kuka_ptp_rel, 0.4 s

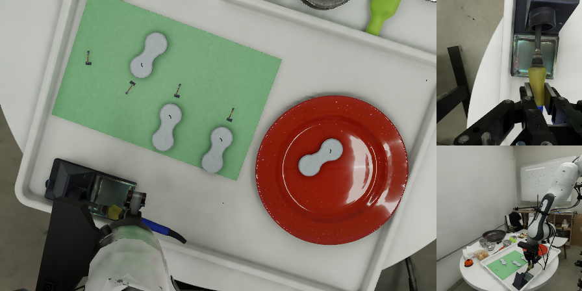R joints 14 32 0 -132 41 165 79, 494 121 78, 3 19 -98, 98 -22 -2, 18. Camera 725 -34 855, -15 2 -99, 2 -100 -3

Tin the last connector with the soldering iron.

PTP_REL {A1 0.17, A2 0.21, A3 0.02, A4 0.24, A5 -0.07, A6 0.02, A7 0.25}
GRIP(0.0)
